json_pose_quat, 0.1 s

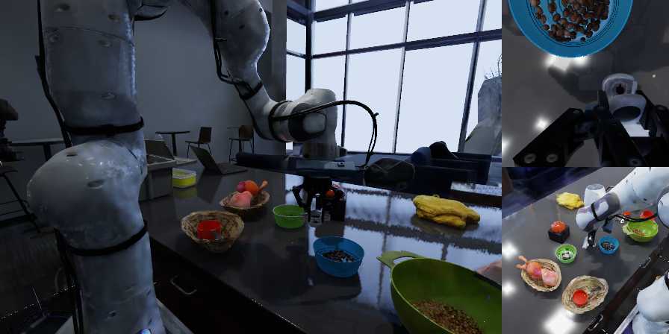R 470 -139 83, 0 1 -100, -49 87 1, 32. Camera -133 -422 370, 74 64 -21, 65 -76 -2
{"arm": {"position": [0.470, -0.139, 0.083], "rotation": [0.001, 0.253, -0.967, -0.005], "gripper": 0.032}}

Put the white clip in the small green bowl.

{"arm": {"position": [0.483, -0.110, 0.091], "rotation": [0.001, 0.253, -0.968, -0.003], "gripper": 0.000}}
